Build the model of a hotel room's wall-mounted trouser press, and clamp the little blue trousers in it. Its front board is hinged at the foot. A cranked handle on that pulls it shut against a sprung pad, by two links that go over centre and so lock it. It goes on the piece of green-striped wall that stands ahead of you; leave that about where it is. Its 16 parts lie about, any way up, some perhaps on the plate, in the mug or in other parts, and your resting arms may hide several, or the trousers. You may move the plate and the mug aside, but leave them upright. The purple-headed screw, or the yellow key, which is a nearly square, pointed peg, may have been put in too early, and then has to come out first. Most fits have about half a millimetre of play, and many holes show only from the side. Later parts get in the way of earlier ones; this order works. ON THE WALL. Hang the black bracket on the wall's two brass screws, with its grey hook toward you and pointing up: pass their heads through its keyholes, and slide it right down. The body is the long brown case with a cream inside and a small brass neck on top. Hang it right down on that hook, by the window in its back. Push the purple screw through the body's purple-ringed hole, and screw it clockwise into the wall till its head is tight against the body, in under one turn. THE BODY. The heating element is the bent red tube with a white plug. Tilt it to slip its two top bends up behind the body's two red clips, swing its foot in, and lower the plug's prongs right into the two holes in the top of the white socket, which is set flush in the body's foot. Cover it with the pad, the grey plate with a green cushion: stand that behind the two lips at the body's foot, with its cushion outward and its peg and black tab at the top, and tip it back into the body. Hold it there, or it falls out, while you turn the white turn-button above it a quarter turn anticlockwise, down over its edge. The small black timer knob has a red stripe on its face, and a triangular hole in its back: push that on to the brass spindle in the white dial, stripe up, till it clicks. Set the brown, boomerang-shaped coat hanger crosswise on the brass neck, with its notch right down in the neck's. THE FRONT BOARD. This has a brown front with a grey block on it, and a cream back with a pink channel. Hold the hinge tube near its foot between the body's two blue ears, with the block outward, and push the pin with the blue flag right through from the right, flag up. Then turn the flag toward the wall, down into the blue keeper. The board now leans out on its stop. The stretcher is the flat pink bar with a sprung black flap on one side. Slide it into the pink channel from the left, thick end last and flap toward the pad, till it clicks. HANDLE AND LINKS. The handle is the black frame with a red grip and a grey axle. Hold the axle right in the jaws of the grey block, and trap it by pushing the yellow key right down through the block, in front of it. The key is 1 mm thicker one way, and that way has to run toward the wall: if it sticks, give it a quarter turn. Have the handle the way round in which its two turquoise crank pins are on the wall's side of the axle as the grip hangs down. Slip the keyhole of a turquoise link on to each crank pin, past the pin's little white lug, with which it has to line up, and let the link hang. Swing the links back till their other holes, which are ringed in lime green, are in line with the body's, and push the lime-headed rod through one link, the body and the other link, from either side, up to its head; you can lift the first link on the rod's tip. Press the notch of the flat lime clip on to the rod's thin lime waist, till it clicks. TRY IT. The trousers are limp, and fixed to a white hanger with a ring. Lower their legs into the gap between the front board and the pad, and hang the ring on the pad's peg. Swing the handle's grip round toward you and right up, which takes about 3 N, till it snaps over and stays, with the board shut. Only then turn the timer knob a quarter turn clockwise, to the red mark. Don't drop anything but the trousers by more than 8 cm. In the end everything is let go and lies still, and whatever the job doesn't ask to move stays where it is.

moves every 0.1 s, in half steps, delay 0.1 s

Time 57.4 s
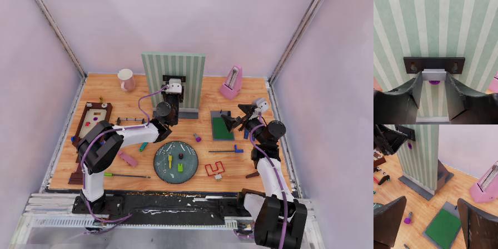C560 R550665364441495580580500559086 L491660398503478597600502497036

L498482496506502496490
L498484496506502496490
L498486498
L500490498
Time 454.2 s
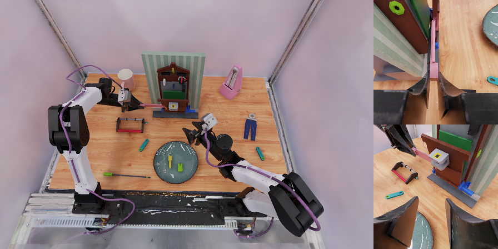C560 R506680355434500576576501566044 L454695387596526506498527404012

L500504500
hold
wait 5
L502504502502502502490
L504506502
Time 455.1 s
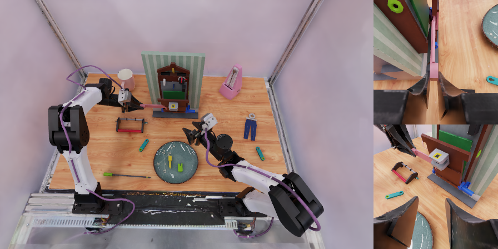C560 R506680355434500576576501566044 L453695386596527506498526404012

L504506502
L502504504
L502504504
L500504504
L502504504
L500504504
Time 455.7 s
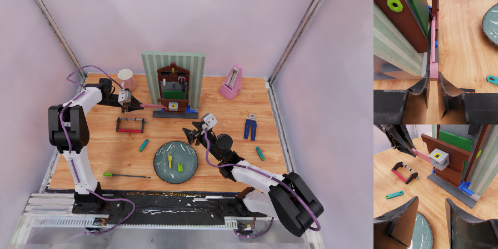C560 R506680355434500576576501566044 L453696387596527506498527404012

L500504504
L500504502
L500504502
L500504502
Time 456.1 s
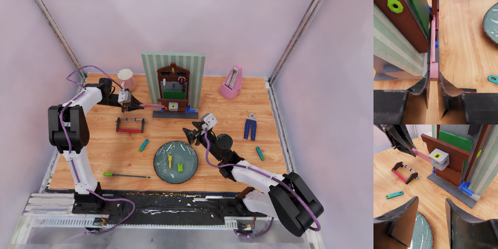C560 R506680355434500576576501566044 L453695387596527506498528404012

L500506502
L500506500
L500508498
L500508498
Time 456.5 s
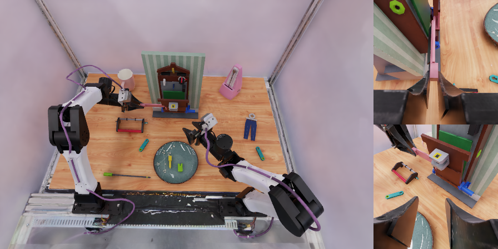C560 R506680355434500576576501566044 L453695387596527506498529404012

L500506498
hold
hold
hold
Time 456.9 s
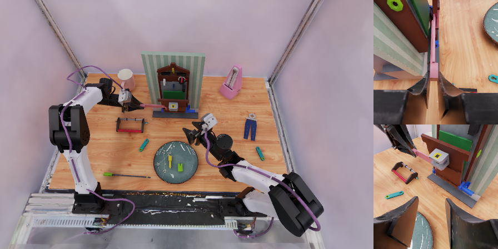C560 R506680355434500576576501566044 L453696387596527506498528404012

hold
L506498500
L510498499
L512498499500502502490
L514498499
L516498499
L516498503
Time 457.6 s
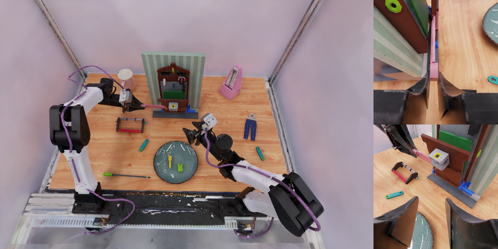C560 R506680355434500576576501566044 L454696387596528505497527404012

L518498503
L522498503502504502490
L522498501
L522498501504504502490
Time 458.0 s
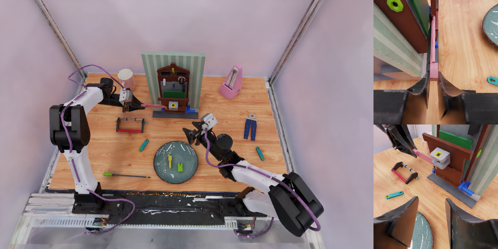C560 R506680355434500576576501566044 L454696387596528505498526403012

L520500499
L518500499
L520500499
L520500499
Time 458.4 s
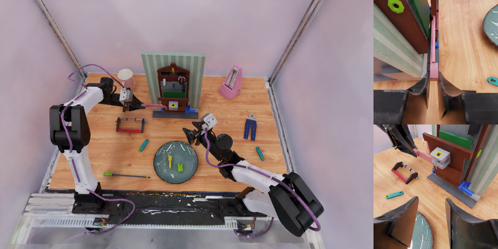C560 R506680355434500576576501566044 L454696387596528505498526403012

L518500499
L518500497
L518502497
L518502497
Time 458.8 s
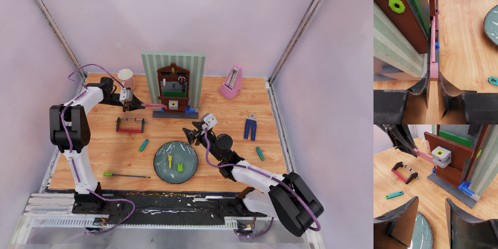C560 R506680355434500576576501566044 L454696388596528505498526403012

L512500497
L506500496
L500500496504502502490
hold
L496498496
L490498497502498500490
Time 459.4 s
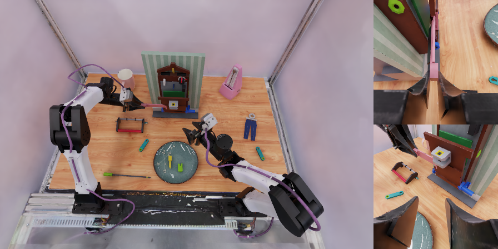C560 R506680355434500576576501566044 L454696388596528505497527404012

L488498497
L488498497
L490498497
L492498496
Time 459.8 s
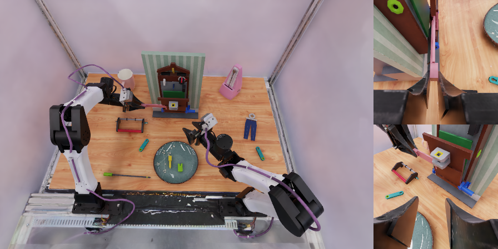C560 R506680355434500576576501566044 L454696387596528505497527404012

L492498494
L492498494
L492498494
L494498496
L494496498
L496494498
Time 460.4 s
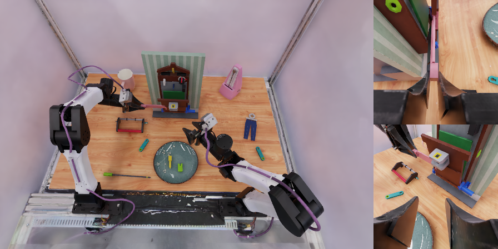C560 R506680355434500576576501566044 L454696387596527505497527404012

L496492500
L496488502
L498486502
L498488502
